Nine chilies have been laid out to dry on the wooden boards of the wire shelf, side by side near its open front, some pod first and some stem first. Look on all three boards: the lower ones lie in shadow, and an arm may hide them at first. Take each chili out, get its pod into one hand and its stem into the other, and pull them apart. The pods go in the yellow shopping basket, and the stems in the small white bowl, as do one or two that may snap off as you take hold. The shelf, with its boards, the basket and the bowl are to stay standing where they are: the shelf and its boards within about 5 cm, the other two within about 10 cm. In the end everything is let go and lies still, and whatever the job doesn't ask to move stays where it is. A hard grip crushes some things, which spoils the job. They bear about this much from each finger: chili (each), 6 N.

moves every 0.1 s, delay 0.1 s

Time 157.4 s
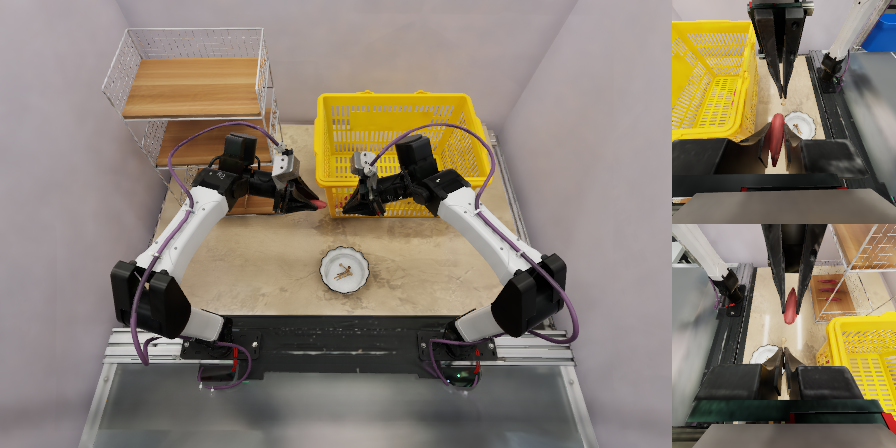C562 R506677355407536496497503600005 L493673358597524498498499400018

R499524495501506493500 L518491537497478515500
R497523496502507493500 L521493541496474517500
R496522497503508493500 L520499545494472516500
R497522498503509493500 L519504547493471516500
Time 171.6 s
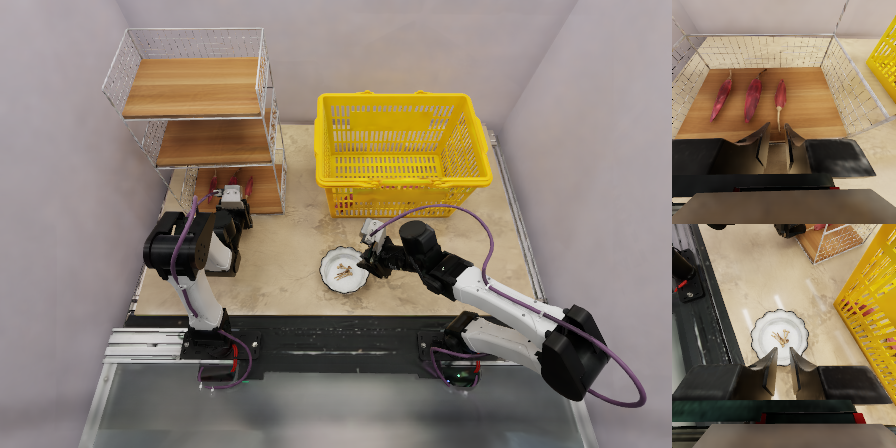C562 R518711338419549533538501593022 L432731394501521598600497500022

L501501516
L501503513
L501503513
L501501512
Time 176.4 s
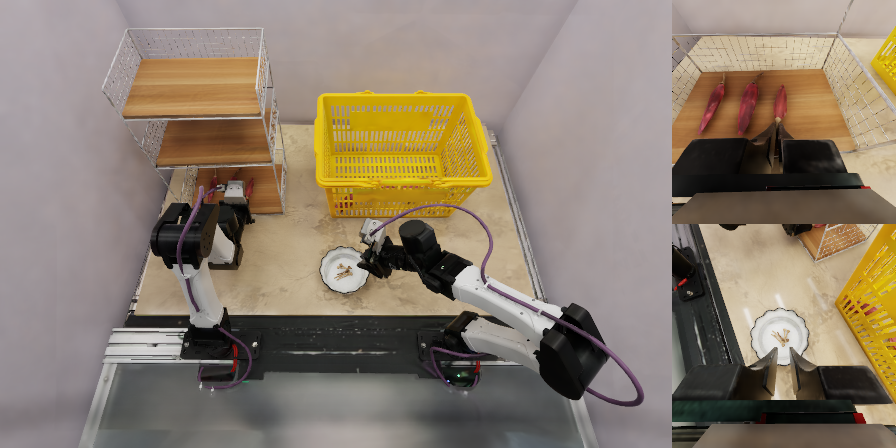C562 R518712339419550531537502593021 L432733399502521598600497499005

R493490507502490499500 L499479492
R492488507502489500500 L502475485502506500500
R492489506502488499500 L504472481504511500500
R494491505501488499500 L507472474504517500500
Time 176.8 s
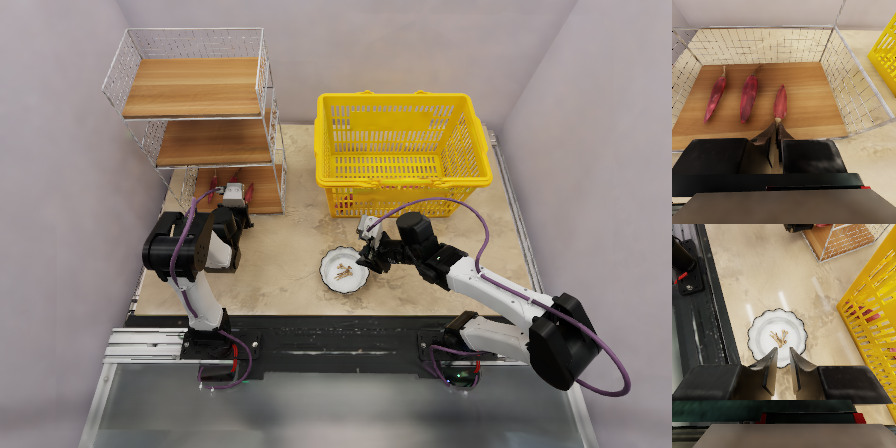C562 R517713341418551526531501595021 L433732394503526596600497498005

R494492505501488499500 L507472471504521501500
R494492504501488499500 L510475468504523502500
R494492503501488500500 L513477466504525502500
R494492503501488500500 L516482463503526502500
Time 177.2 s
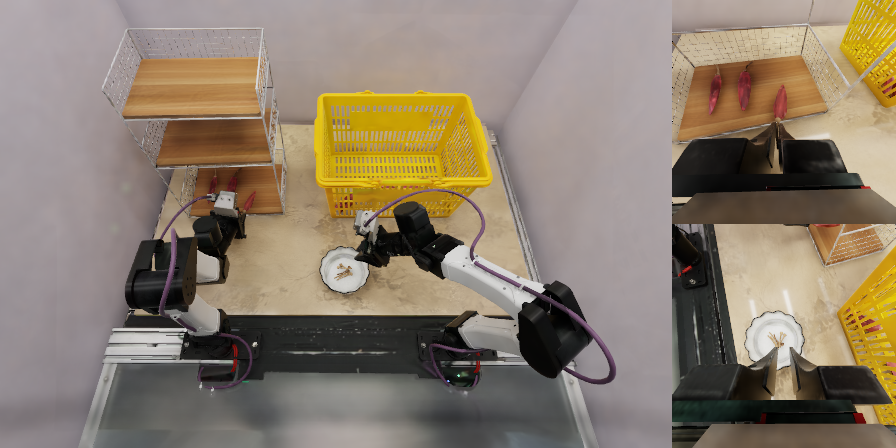C562 R515712344417553518522501598021 L434727382520527594598495480005

R495492503500488500500 L517485462503527501500
R494492504500488500500 L521486462503528501500
R494492503500487500500 L525487462503529501500
R494493503500487500500 L532487466503531501500
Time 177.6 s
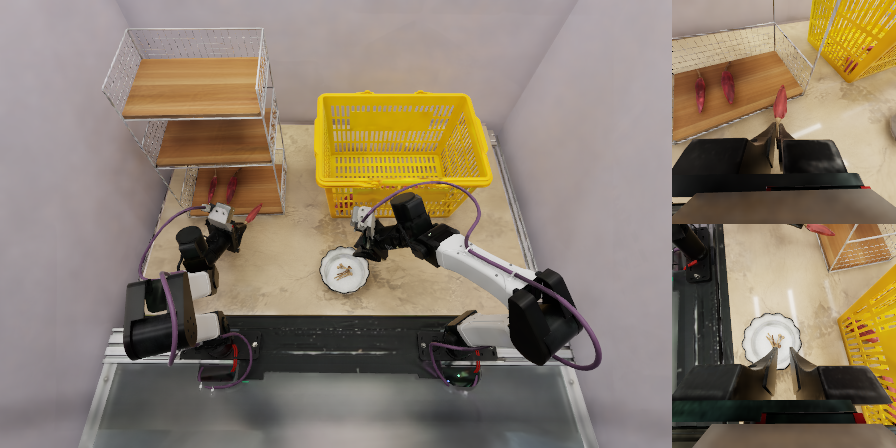C562 R514711346416553511513501599021 L438723370541526587591495459005

R494494502500487500500 L537487469504531500500
R492494502500488501531 L540488474503531500500
R490494501499488501531 L542486479504530499500
R487494499499489501523 L543481483505530500500
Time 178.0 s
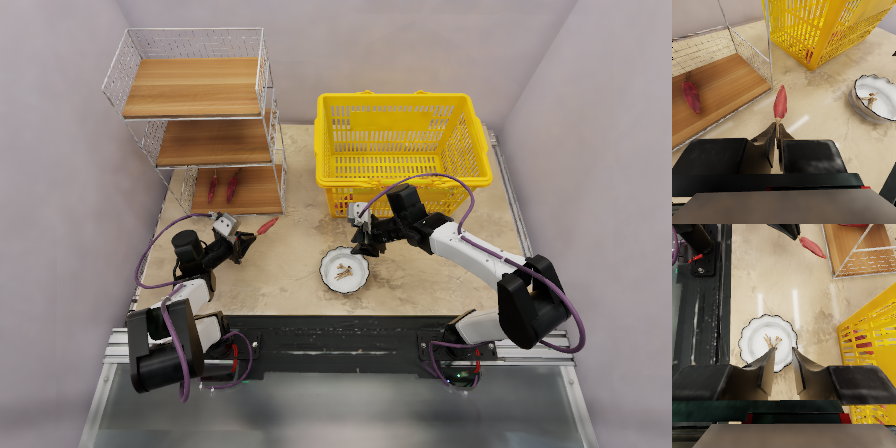C562 R512711348416554503503500600040 L448721360563525573577493436005

R485493499499491501500 L544474488507531500500
R484493497499493501500 L542468492509530500500
R483493495499494501500 L541467493509529499500
R482493493499495501500 L540471491508528499500
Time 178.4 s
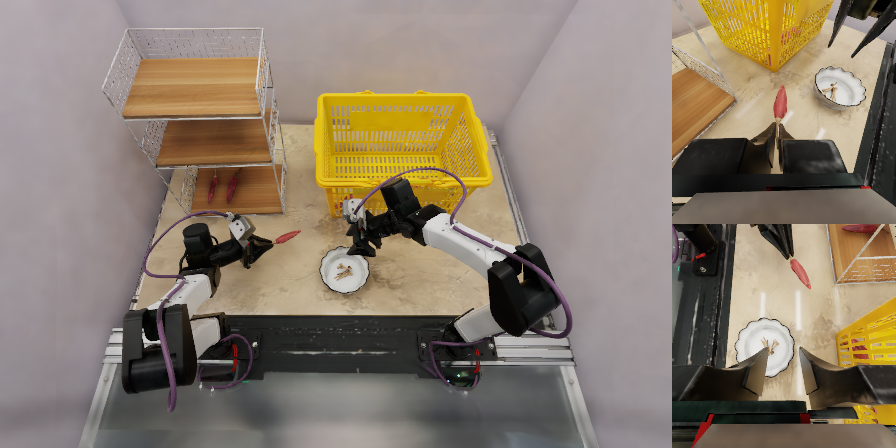C562 R510711350416554499499500600052 L459719354580524554558491419005

R483493494499496501500 L536475491507525499500
R486493496499497501500 L528478494507520499500
R488492499 L523479497507517498500
R490492500 L520480499506514498500
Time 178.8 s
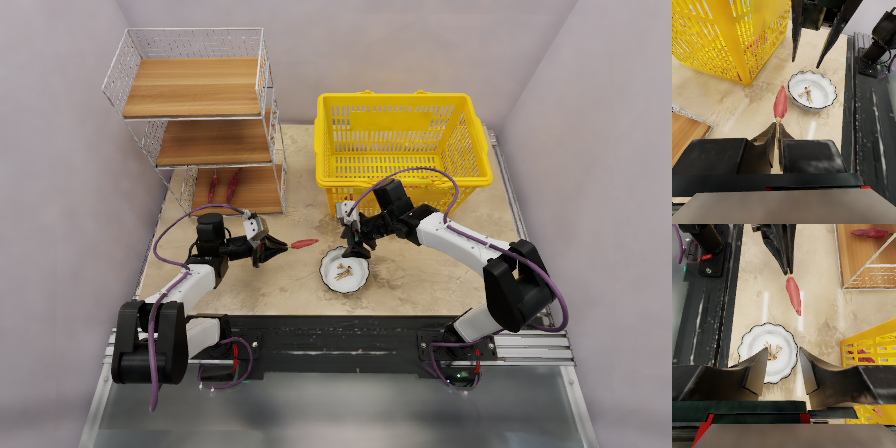C562 R506712348416554495494501600052 L471715349592523532534492406005

R491492500 L518480501507513498500
R492492500 L516479502507512498500
R492492500 L513480503507510498500
R492492500 L511481504507508498500
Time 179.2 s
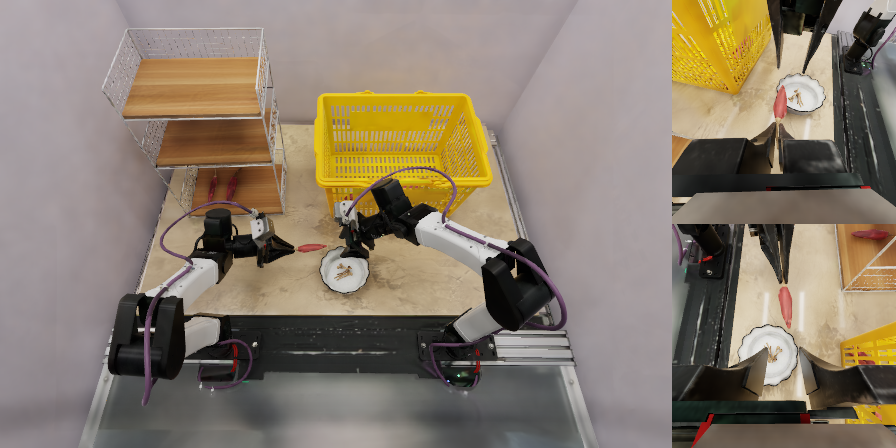C562 R505712348416554494494501600052 L476713347595522522524492403005

R493492500 L511482504507508498500
R494494500 L512482504506508498500
R498497500 L512481505507508498500
L510482506507507498500
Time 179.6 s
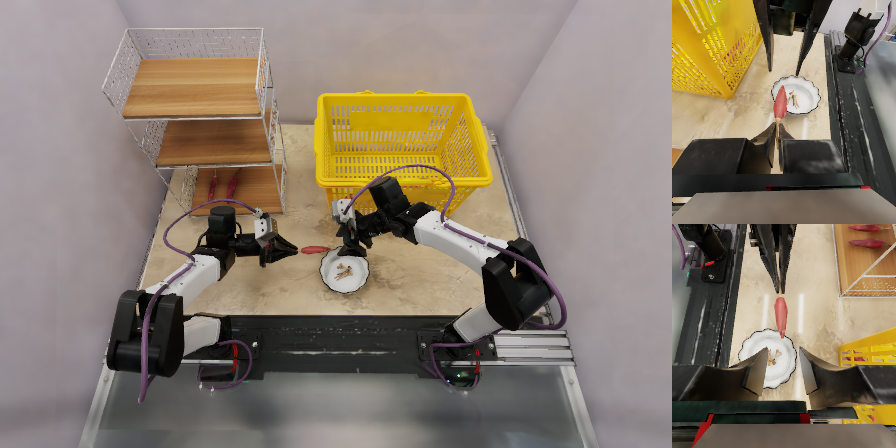C562 R503710348415553494493501600052 L478712346596522516518492402005

L507484506507505498500
L505485508506504498500
L504485508506503497500
L504484508506503497500
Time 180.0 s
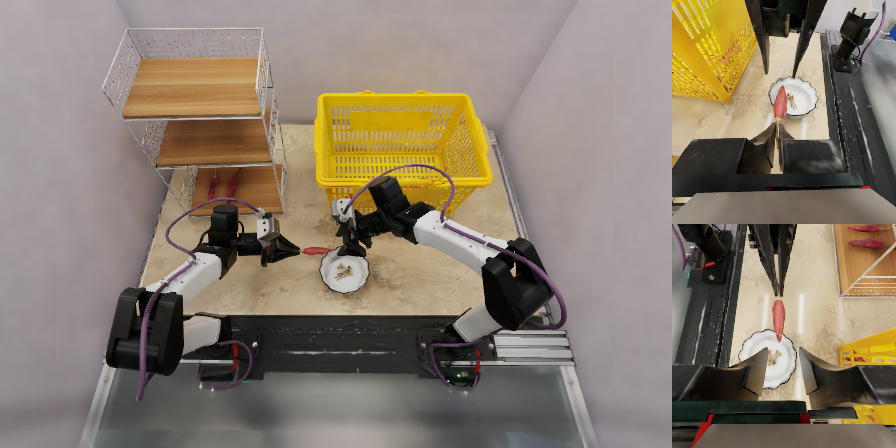C562 R503709348415553494493501600052 L479712345597522514516492402005

L504484508507503497500
L504485508507502498500
L503489506505502498500
L502494503503501499500
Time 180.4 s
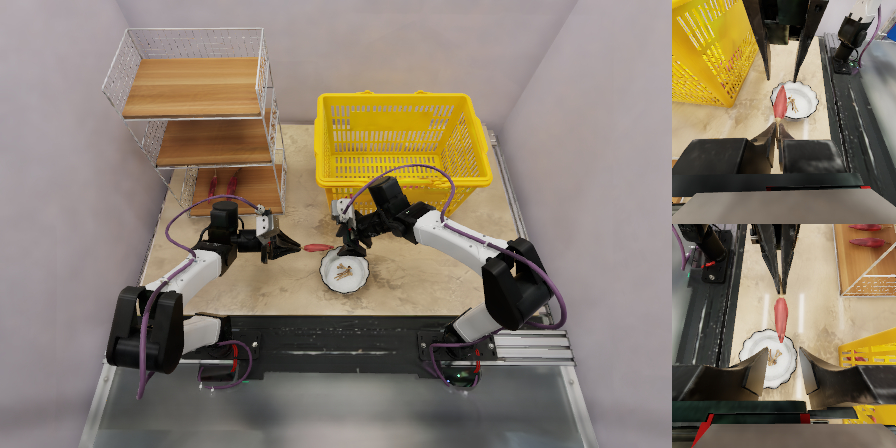C562 R503710348415553494493501600052 L480709347597520513514495401005

L500498502
hold
hold
hold
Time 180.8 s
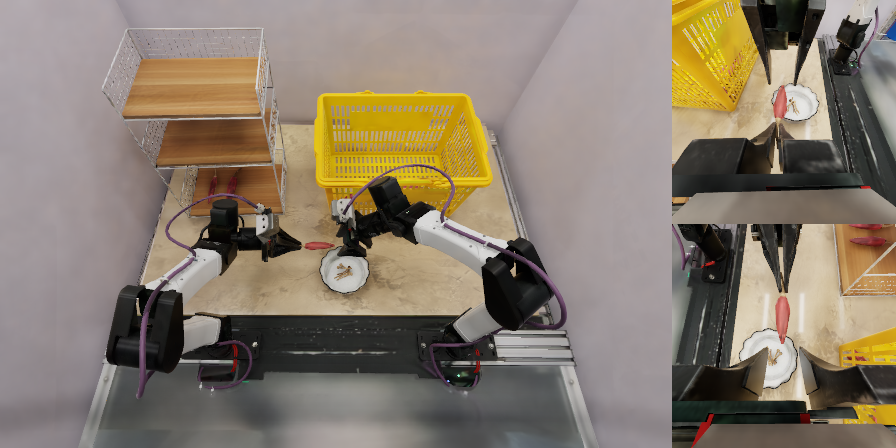C562 R503710348415553494493501600052 L480708347598519512513497401005

R492502500
R485503499
R478504499
R475503501
R473500504503502502500
R474497506503502503500
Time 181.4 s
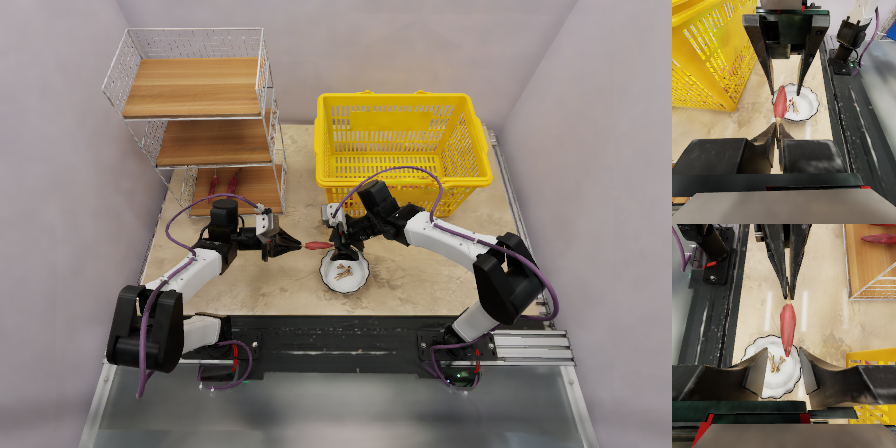C562 R498712346417555491492503600052 L480708347598519512513497401005

R475495506503502503500
R483494507503502503500
R485494507502503503500
R487495505502502502500
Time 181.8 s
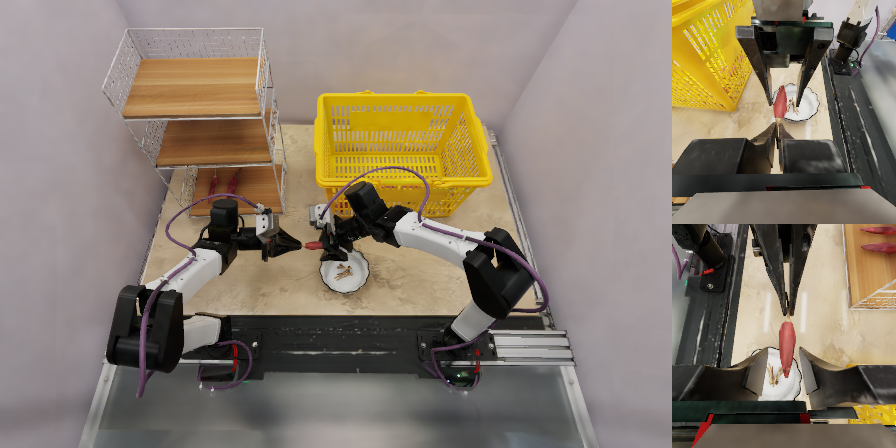C562 R491713346417554492492503600052 L480708347598519512513498401005

R486496505502502502500
R486496504502501502500
R488496504502501502500
R488496504502501502500
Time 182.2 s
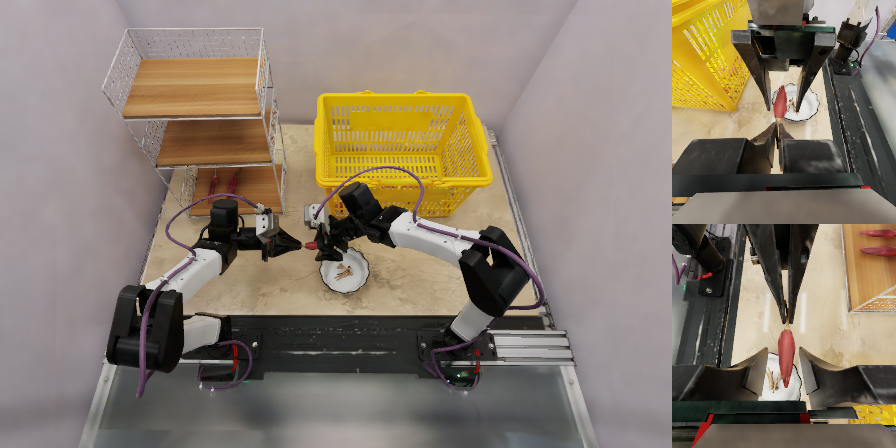C562 R488713346417555492493503600052 L480708347598519512513498401005

R488496504502501503500
R491496504502501503500
R494496505502501502500
R496495505502501502500
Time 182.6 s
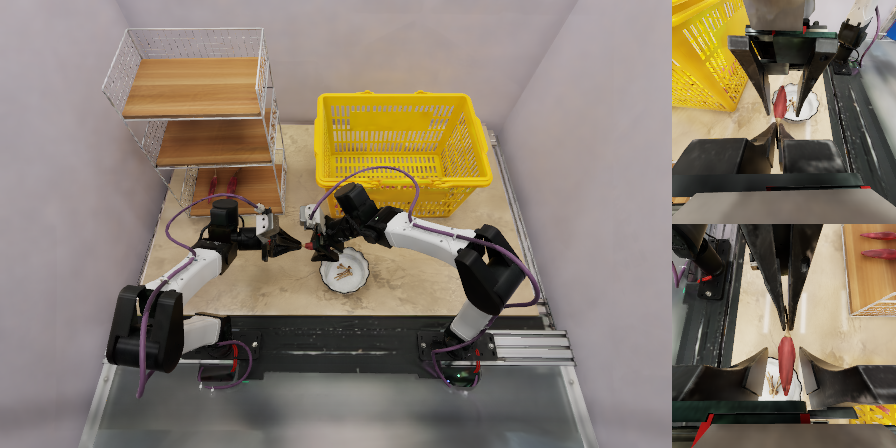C562 R486713346417555492493503600052 L480708347598519512513497401005

R496495505502501502500
R497496504502501502500
R497497503
R497497503
